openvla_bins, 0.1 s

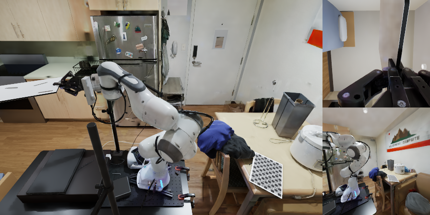R -514 -110 792, -98 10 -17, 0 -85 -52, 7. Camera 1017, 0 -84 -54

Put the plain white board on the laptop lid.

127 136 132 129 128 127 0
